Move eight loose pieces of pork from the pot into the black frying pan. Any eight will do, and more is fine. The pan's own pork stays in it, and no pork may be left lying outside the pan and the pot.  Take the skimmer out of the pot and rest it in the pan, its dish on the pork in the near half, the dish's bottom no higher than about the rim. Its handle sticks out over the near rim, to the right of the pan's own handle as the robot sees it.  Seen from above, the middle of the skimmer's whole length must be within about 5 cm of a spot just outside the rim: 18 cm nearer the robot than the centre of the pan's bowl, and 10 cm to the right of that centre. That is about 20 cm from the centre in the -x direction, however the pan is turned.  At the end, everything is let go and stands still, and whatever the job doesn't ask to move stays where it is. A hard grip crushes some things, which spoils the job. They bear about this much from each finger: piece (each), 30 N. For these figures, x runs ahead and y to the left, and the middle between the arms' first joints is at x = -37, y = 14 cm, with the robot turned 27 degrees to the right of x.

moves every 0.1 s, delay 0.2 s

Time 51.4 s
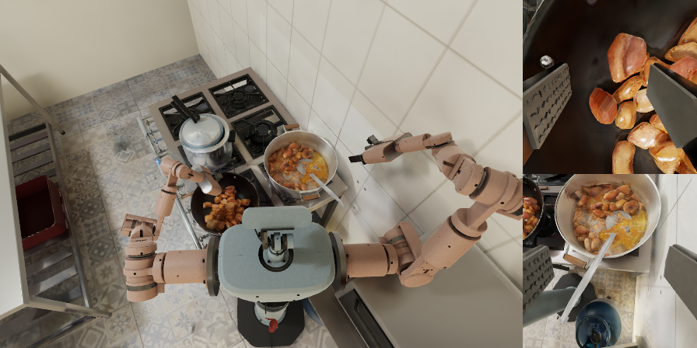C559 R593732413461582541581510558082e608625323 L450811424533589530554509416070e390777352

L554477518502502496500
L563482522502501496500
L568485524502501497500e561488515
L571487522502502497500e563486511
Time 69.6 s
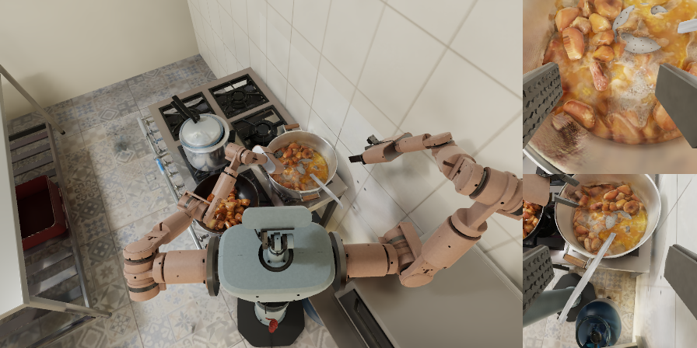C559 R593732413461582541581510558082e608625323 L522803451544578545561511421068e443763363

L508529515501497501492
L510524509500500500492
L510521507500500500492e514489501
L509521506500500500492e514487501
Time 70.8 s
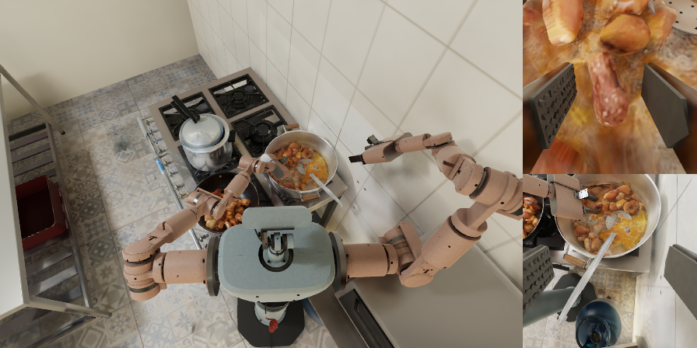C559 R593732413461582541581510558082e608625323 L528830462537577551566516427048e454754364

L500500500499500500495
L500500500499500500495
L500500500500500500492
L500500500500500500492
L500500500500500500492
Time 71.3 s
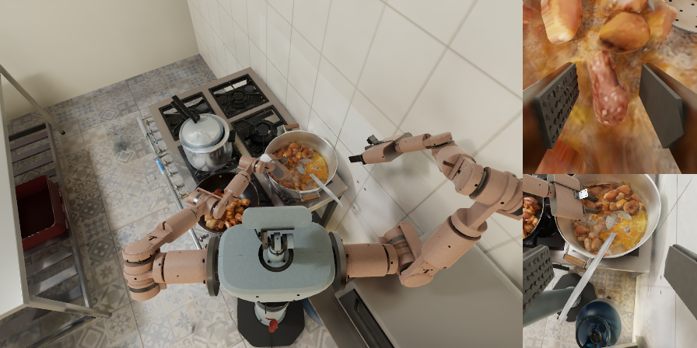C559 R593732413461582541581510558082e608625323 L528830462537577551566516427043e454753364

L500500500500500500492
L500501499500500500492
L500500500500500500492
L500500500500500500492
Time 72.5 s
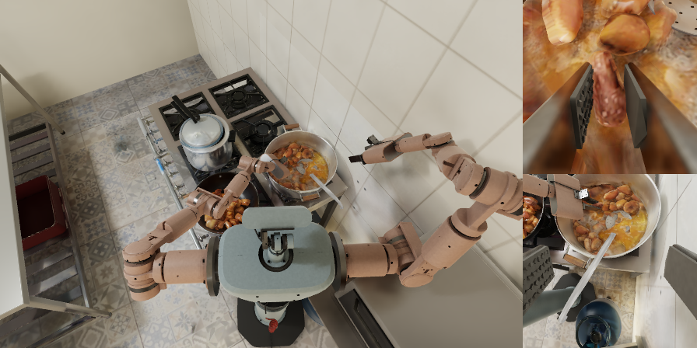C559 R593732413461582541581510558082e608625323 L528830462538577551567516427020e454753364

hold
hold
hold
L499493499
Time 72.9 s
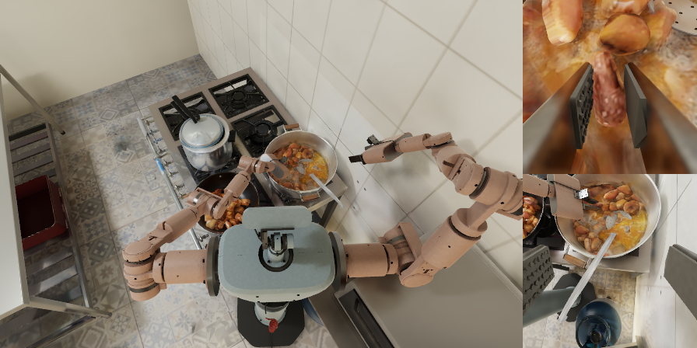C559 R593732413461582541581510558082e608625323 L528830462538577551567516427020e454754364

L499486499
L497480498
L494476496
L488471491
L484467487
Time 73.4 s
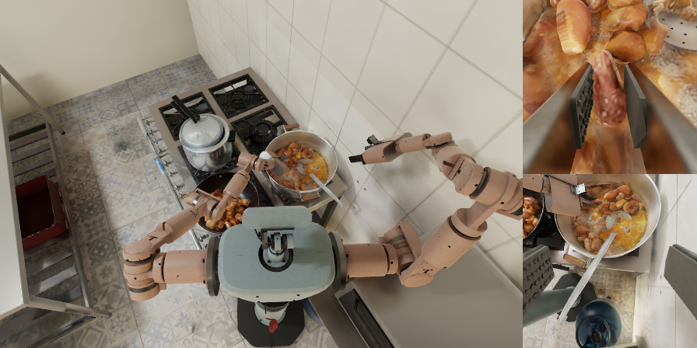C559 R593732413461582541581510558082e608625323 L527821461537577551567516427020e451758363

L476462483496505499500
L469457480493509498500
L461462479492509499500
L457470476491510501500
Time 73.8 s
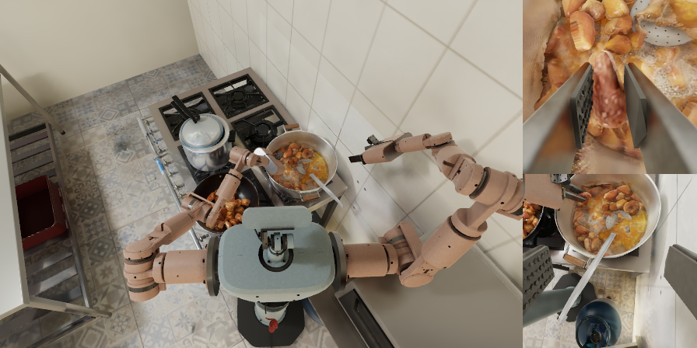C559 R593732413461582541581510558082e608625323 L518806452542580543561510422020e443763363

L453488472494505503500
L450502469498501505500
L448514465499500506500
L447520462499500506500
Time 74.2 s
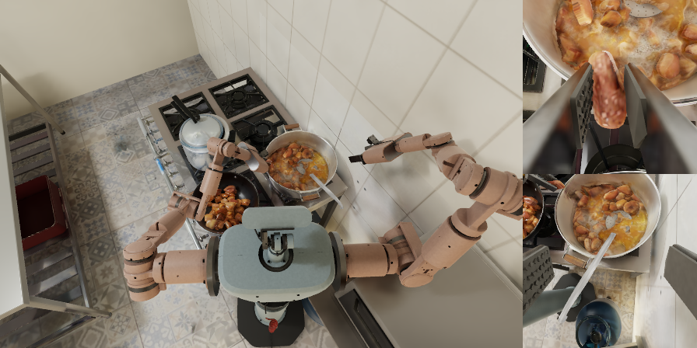C559 R593732413461582541581510558082e608625323 L502797442544584533554505416020e432765365

L451525466499500506500
L455528472499499505500e475526475
L465532481498499505500e484522475
L473537487497499504500
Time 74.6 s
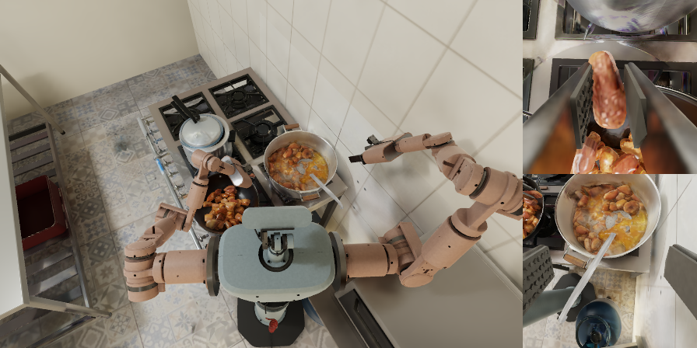C559 R593732413461582541581510558082e608625323 L480807425536588531553508416020e418777356

L479538493498499503500
L482540497498498503500
L489531498498499502500
L493523499499500502500
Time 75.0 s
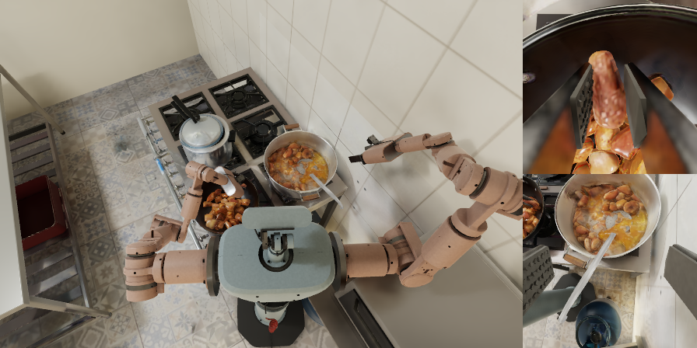C559 R593732413461582541581510558082e608625323 L472820422532590530554509416020e413783349

L497511500
L499503500
hold
hold
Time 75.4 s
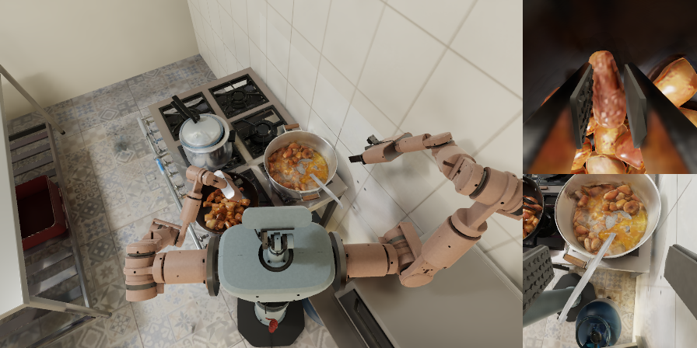C559 R593732413461582541581510558082e608625323 L469828422530591529555509417020e411785346

L499500500500500500518
L500500500500500500518
L500500500500500500506
hold
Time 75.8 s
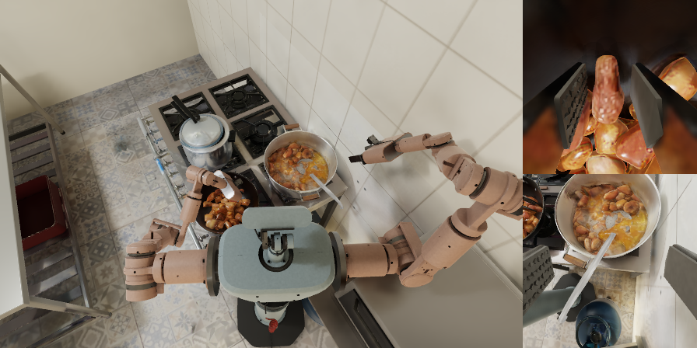C559 R593732413461582541581510558082e608625323 L469828422530591529555509417037e411785346

hold
hold
L502491500
L504482500501500499500
L510466502502500497500
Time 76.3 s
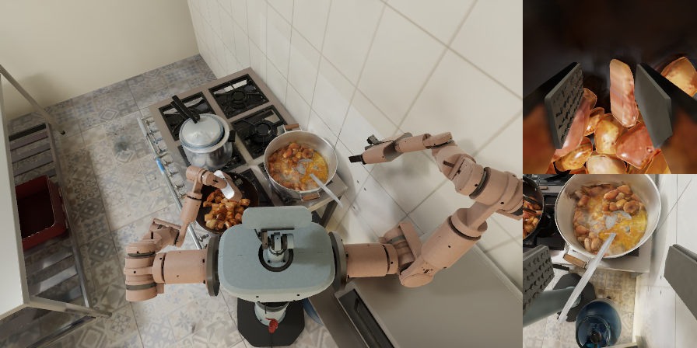C559 R593732413461582541581510558082e608625323 L469828421529592528554508417037e412785347

L516454503502501497500
L526452508502502496539
L534456512503502495539
L549464520503501494514e539481516
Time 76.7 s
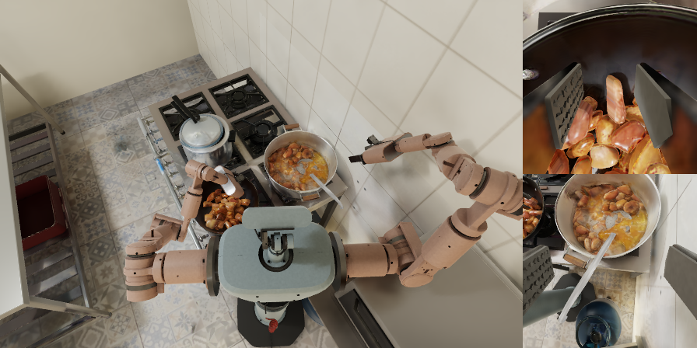C559 R593732413461582541581510558082e608625323 L475811422533589530553509416062e417780352

L560471527503501494500e546477515
L567479528503502494500
L568485528503502494500
L565492520502502493500
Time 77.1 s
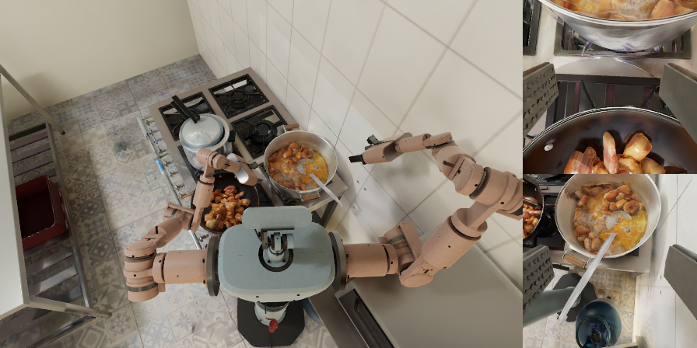C559 R593732413461582541581510558082e608625323 L498799434541585534553508416076e431772359

L561497513501503492500
L543500507501503494500e512487505
L528502502500501496500e502492506
L512501502
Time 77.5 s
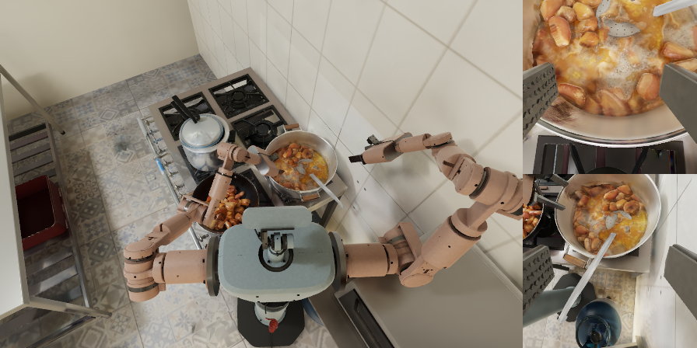C559 R593732413461582541581510558082e608625323 L522798441550579534550505414076e443765362

L503500501
hold
hold
hold
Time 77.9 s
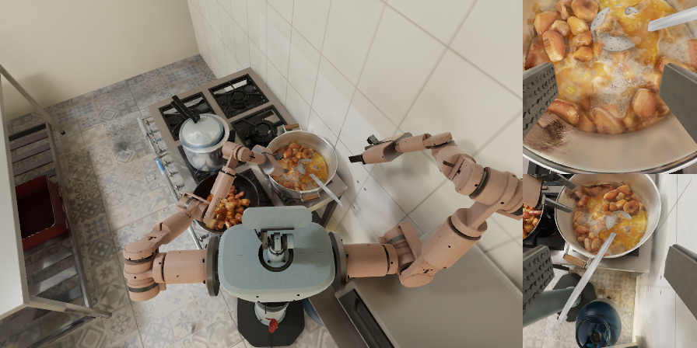C559 R593732413461582541581510558082e608625323 L524798443551579535551505414076e443763363

L502502506503499498495
L504505512506498497495
L507513523510495495492
L510519532513492492492
L512526530512493494492e497515487
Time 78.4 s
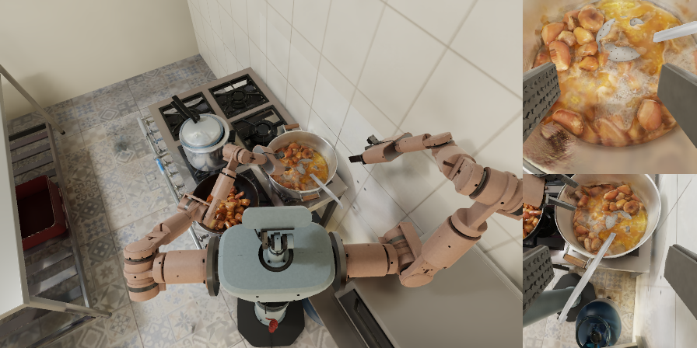C559 R593732413461582541581510558082e608625323 L527798449554572544555510417069e443766361

L514530527511494496492e501507492
L514529521508496498492
L514528515504498499492
L513524511501499499493
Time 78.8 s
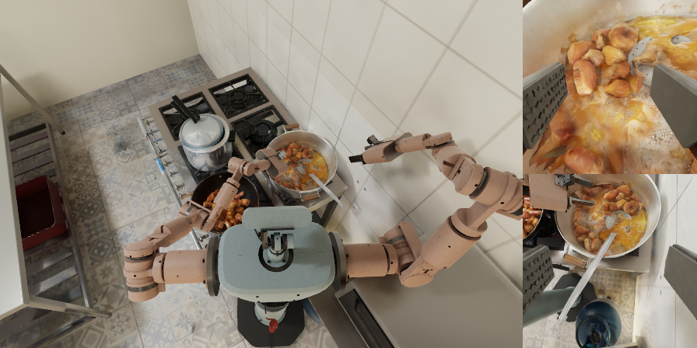C559 R593732413461582541581510558082e608625323 L531811461553560560563519425059e444769357

L511521508
L509519506e505483512
L508519504e505482513
L504518504
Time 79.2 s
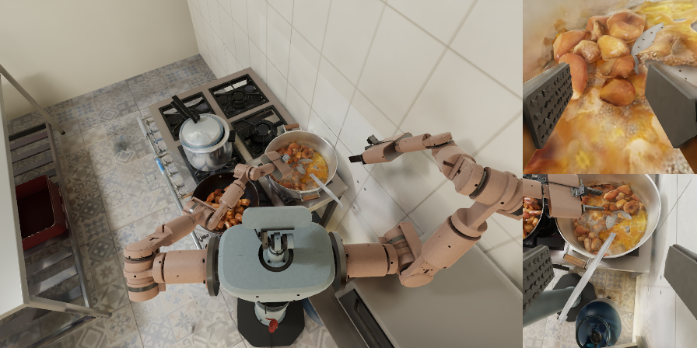C559 R593732413461582541581510558082e608625323 L535820465553559561564520426053e448765359

L504516503
L503513502
L503509501
L501505500
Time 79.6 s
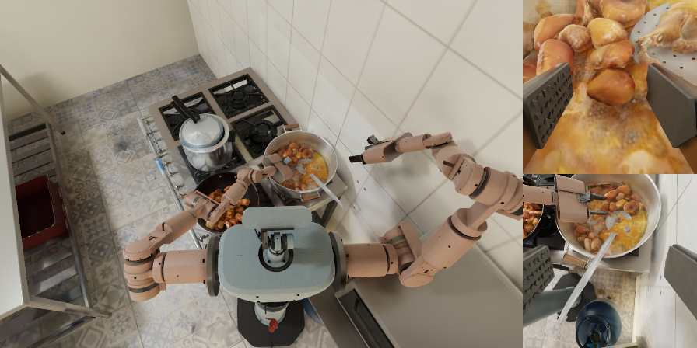C559 R593732413461582541581510558082e608625323 L537828466553559561563522425053e451759362

L500500500
L500500500500500500500
L501500500502502502500
hold
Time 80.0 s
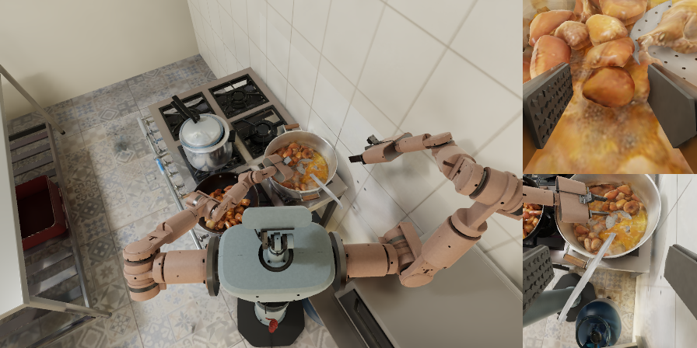C559 R593732413461582541581510558082e608625323 L538828467553559561563522425053e453757363

hold
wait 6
L503499499500499498500
L505499499500498496500
L504500499500499497495
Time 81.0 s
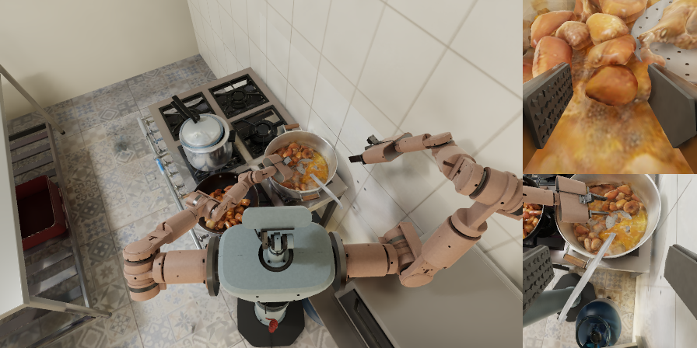C559 R593732413461582541581510558082e608625323 L538828467553558562563522426053e453757363

L502500499499499499495
hold
hold
hold
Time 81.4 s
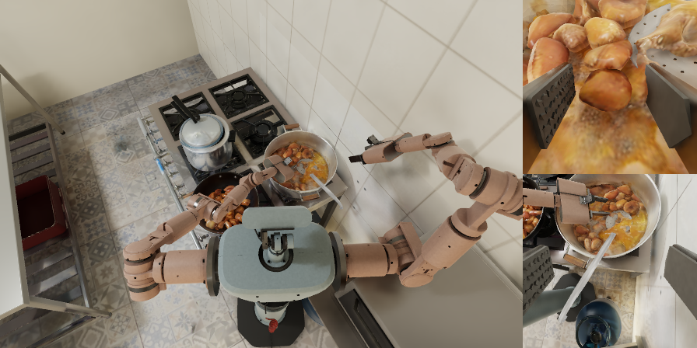C559 R593732413461582541581510558082e608625323 L539829466553557562565520426050e454757362

hold
L500501500500500500495
L500500500500500500495
L500500500500500499492
L500500500501501500492
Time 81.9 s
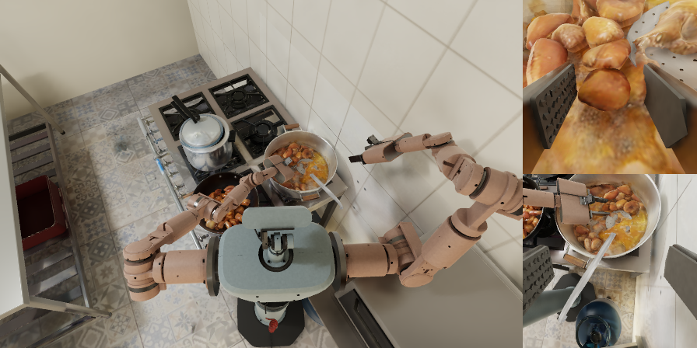C559 R593732413461582541581510558082e608625323 L539829466553557562565519426046e454757362

L500501500499499499492
L499500500500500500492
L499500500500500500492
L500501500501501501492
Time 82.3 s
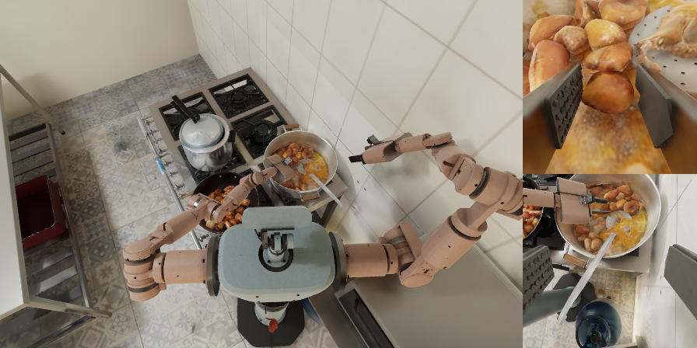C559 R593732413461582541581510558082e608625323 L539828466554557562565519427035e454757362

L500500500500500500492
L500500500499499499492
L501499500501500500492
L500500500500500500492
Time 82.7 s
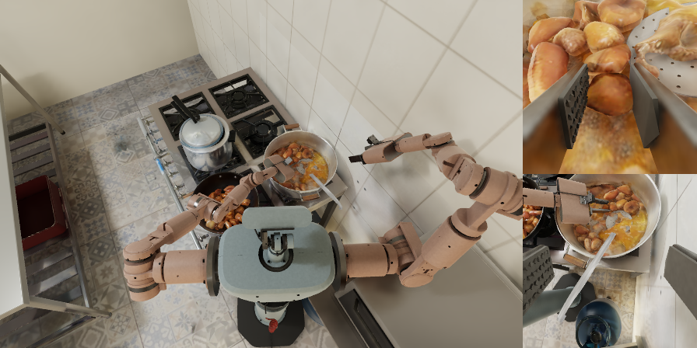C559 R593732413461582541581510558082e608625323 L539828466554557562564520426027e454757362

L500500500500500501492
L500500500500500500495
L500500500500501500506
hold
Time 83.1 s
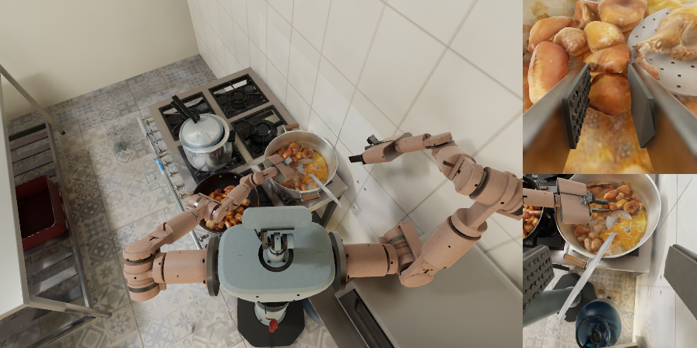C559 R593732413461582541581510558082e608625323 L539828466554557563564521426025e454757362

hold
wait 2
L499493499
L498486499
L495481498503502503500
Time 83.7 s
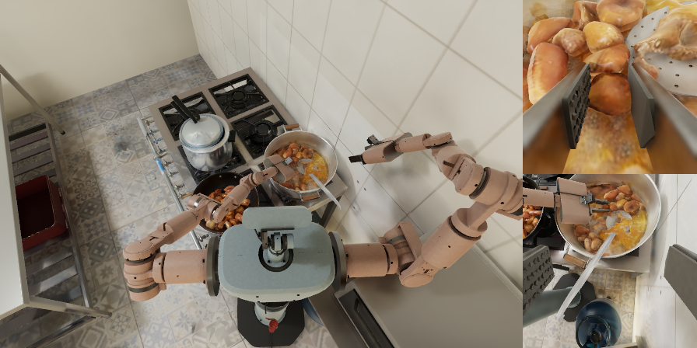C559 R593732413461582541581510558082e608625323 L540828465554557561566516427026e452759362

L493476498
L487471493502501502500
L481468489
L469465486494503504500
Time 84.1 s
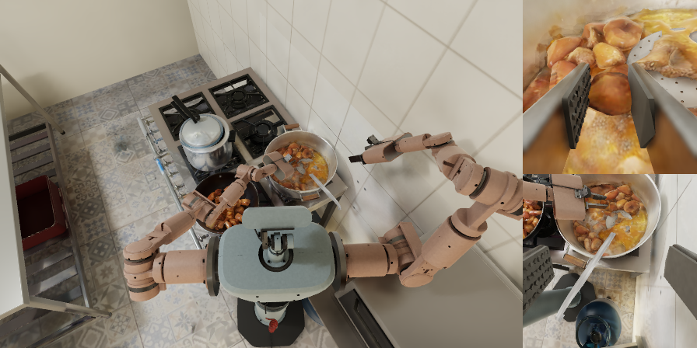C559 R593732413461582541581510558082e608625323 L537816464554557562565519426026e444764362

L458465484487505507500
L451467483483506510500
L445469484480506513500e488467531
L444479483485503511500e486480519
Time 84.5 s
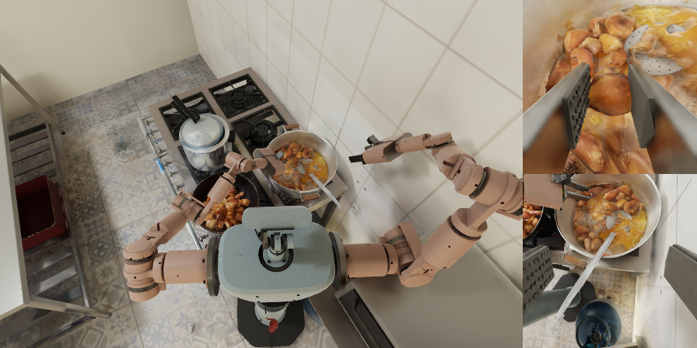C559 R593732413461582541581510558082e608625323 L521804455551572547558511419026e433765365

L447486482491501508500
L442499479496501507500
L438504477499501505500
L437511475499500504500e461529483
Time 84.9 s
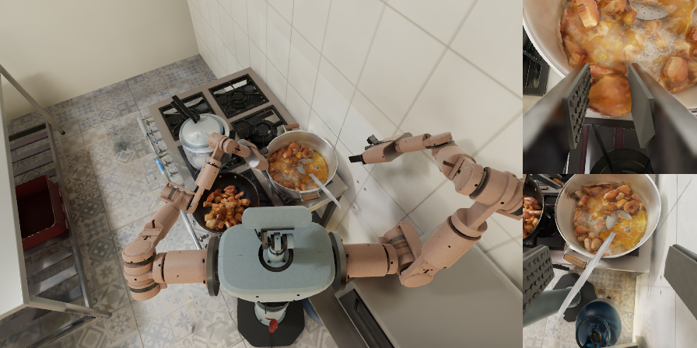C559 R593732413461582541581510558082e608625323 L498797446543584533554505416026e423761370

L437514475499500504500e464530478
L439518475500500504500
L439521477500499504500
L449525482499499504500
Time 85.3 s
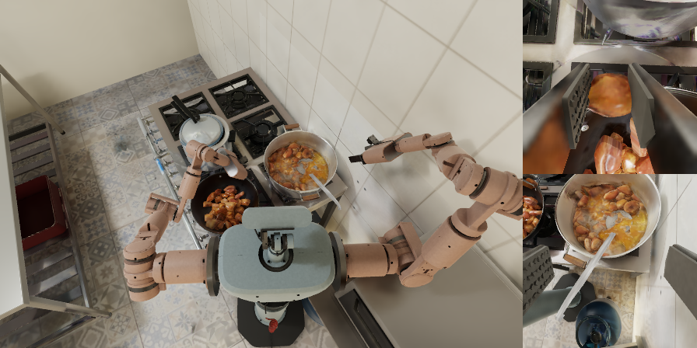C559 R593732413461582541581510558082e608625323 L473802435538587532554507416026e407770364

L459527487498499505500
L469532491497499505500e488514482
L476535494498499504500e494514482
L484529495498499502500
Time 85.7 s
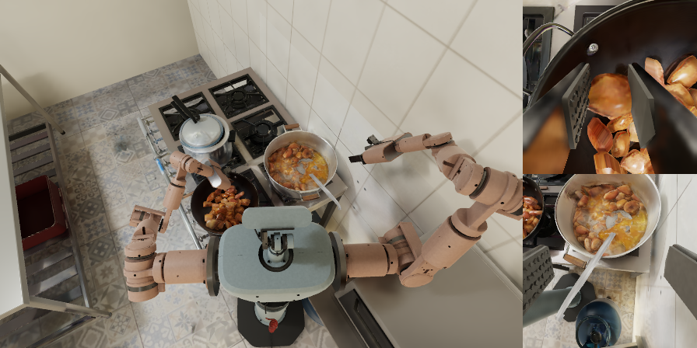C559 R593732413461582541581510558082e608625323 L456813428532590530554509416026e395776355

L489521497498499502500
L494511499
L499503499
hold
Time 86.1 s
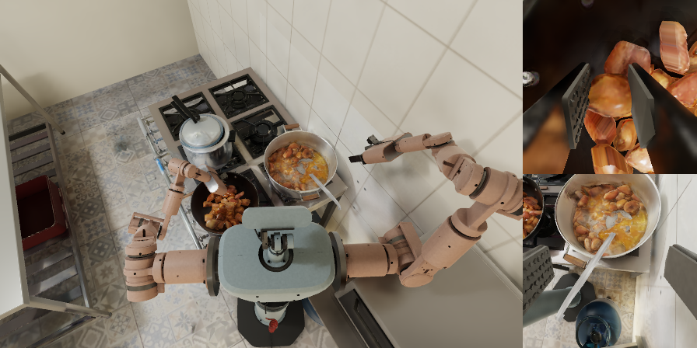C559 R593732413461582541581510558082e608625323 L452822427529591529555508417026e393779351

hold
hold
L500500500500501500518
L500499500500501500518
L500499500500500500506
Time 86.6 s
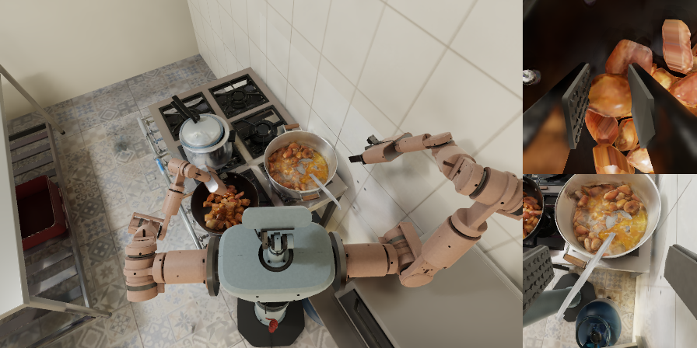C559 R593732413461582541581510558082e608625323 L451822427529591529555509417036e393779351

hold
hold
hold
L503492501500500499500
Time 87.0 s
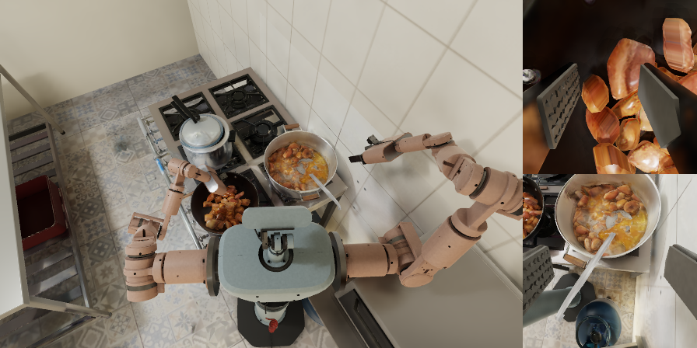C559 R593732413461582541581510558082e608625323 L451822427529591529555509417043e393779351

L506484502501500498500
L515469504502501497500
L522458505503502496500
L533461509503502495533
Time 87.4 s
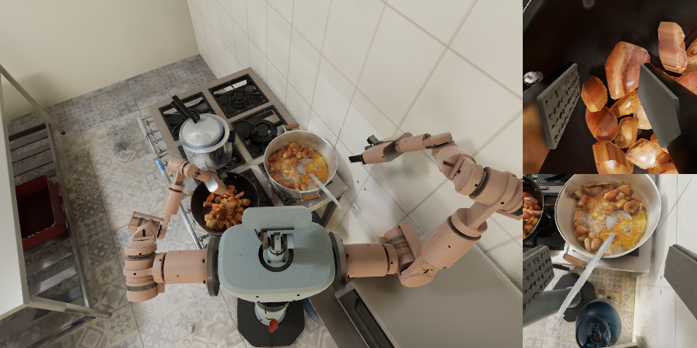C559 R593732413461582541581510558082e608625323 L453817427530591529554508417043e395778354

L541469512503501495533
L555475517502501496510e547489516
L564480521502502496500e556486516
L571483521502502496500
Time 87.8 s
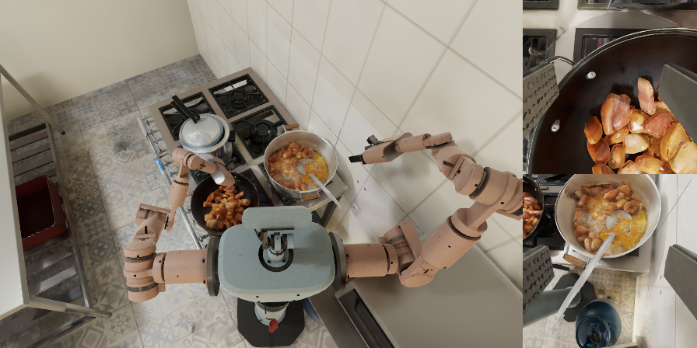C559 R593732413461582541581510558082e608625323 L467804432536587532554508416075e403773360

L572487521502501496500
L571490516502502495500
L569494512502502495500
L564497502501502495500
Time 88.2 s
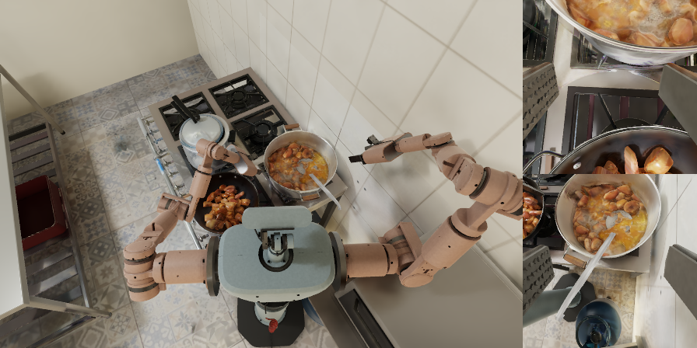C559 R593732413461582541581510558082e608625323 L498798443543584534553507416075e427766366

L560499492501503494500
L542500491501502495500
L526500493500501497500
L512501496
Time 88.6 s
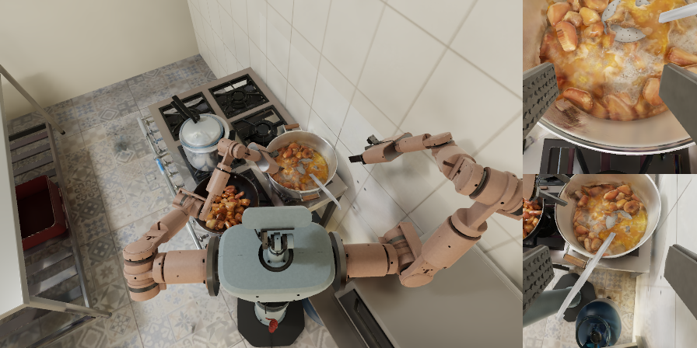C559 R593732413461582541581510558082e608625323 L522796443550579535551505414075e439762366

L504500498
hold
hold
hold
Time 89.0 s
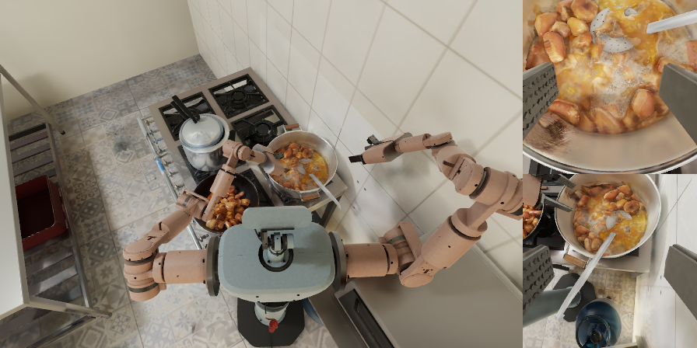C559 R593732413461582541581510558082e608625323 L524797443551579534550505414075e443761365

L500504495497499501507
L499509490493498502507
L500518483487495504500
L501525478483492507500
L503530482487494507500
L504534488491496505500
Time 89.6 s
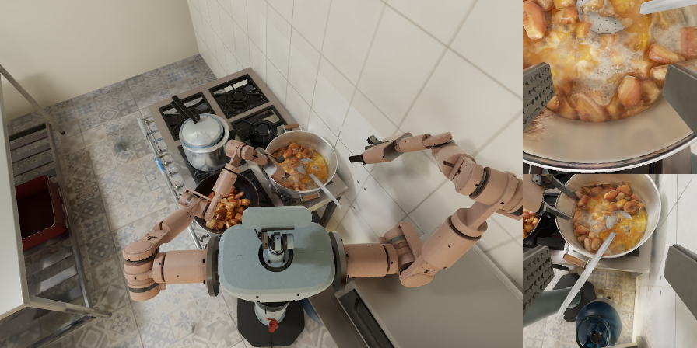C559 R593732413461582541581510558082e608625323 L524804437545586525556494417081e445759365

L507530496495497503500
L510523503
L510520506
L509521506
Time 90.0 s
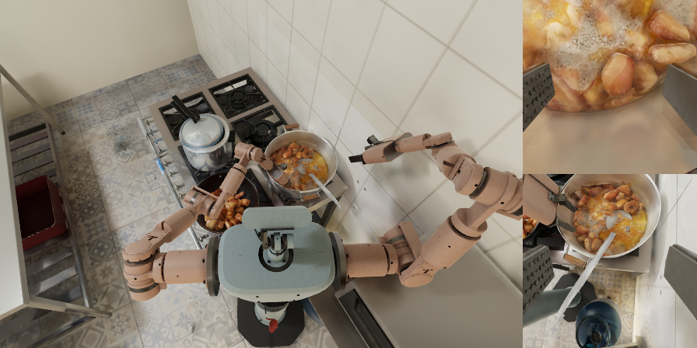C559 R593732413461582541581510558082e608625323 L526817433539591517561488422081e451755365

L507520504
L505518502
L503514501
L502510501
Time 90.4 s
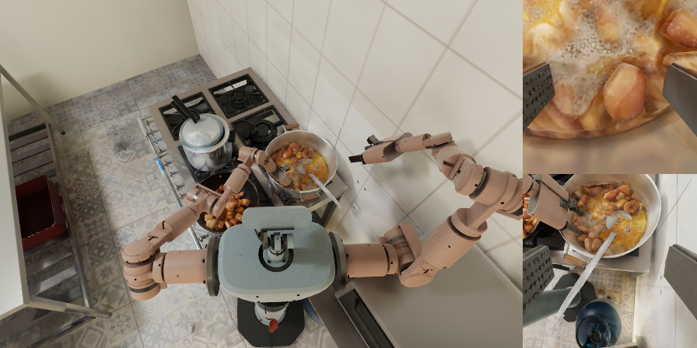C559 R593732413461582541581510558082e608625323 L530827436539591517562488422081e454750366

L501505500
hold
hold
hold
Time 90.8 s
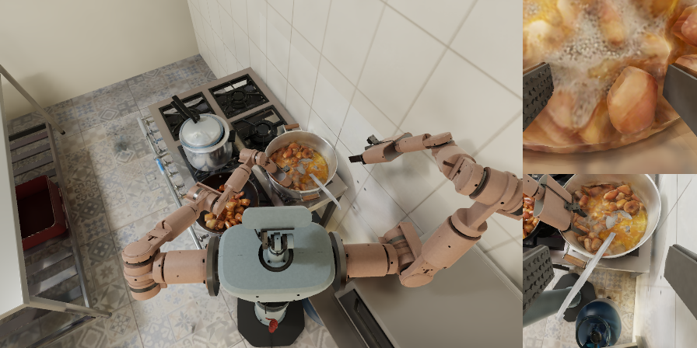C559 R593732413461582541581510558082e608625323 L530829437539590517562488423081e455749367

L500500500500501500495
L500500500500501500495
L500500500500500500492e498504499
L500500500500500500492e498504498
L499500500500500500492
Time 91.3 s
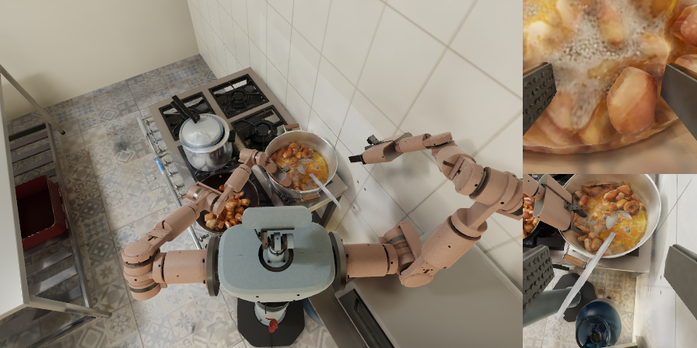C559 R593732413461582541581510558082e608625323 L530829437539590517562488422075e455749367

L500500500500500500492
L500501499500500500492
L500500500500500499492
L500500500500500500492
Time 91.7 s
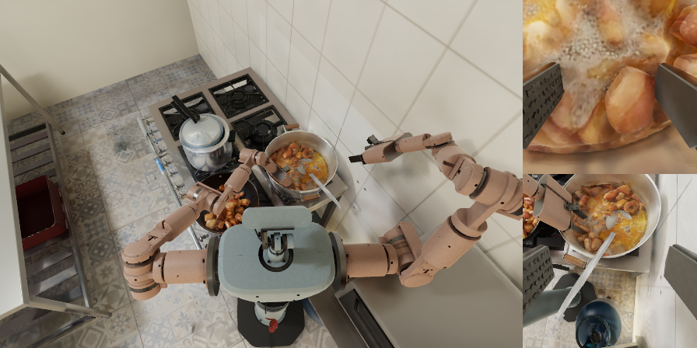C559 R593732413461582541581510558082e608625323 L531829437539590517562488422064e455749367

L500500500500500500492
L500500500500500500492
L500500500500500500492
L500500500500500500492
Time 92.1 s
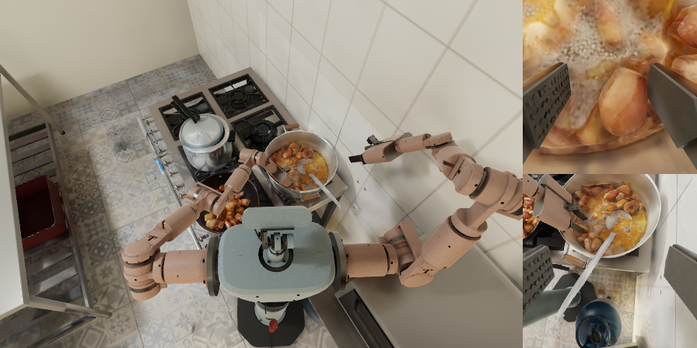C559 R593732413461582541581510558082e608625323 L531829436539590517562488422054e455749367

L500500500500500500492
L500500500500500500492
L500500500500500500492
L500500500500500500492
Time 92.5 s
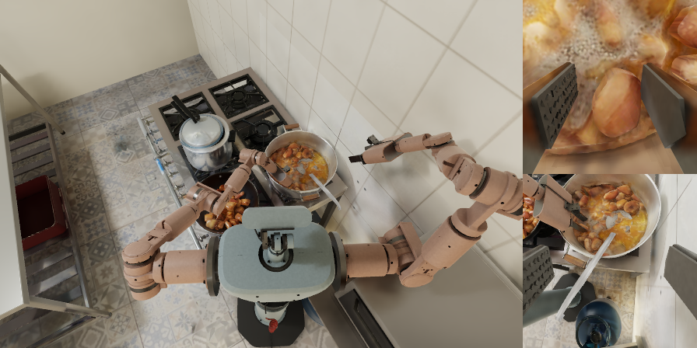C559 R593732413461582541581510558082e608625323 L531829436539590517562488422045e455749367

L500500500500500500492
L500500500500500500492
L500500500500500500492
L500500500500500500492
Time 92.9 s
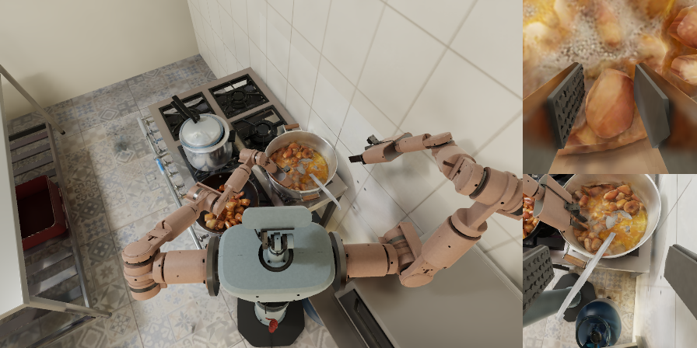C559 R593732413461582541581510558082e608625323 L531829436540590517562488422034e455749367

L500500500500500500492
L500500500500500500492
L500500500500500500492
L500500500500500500492
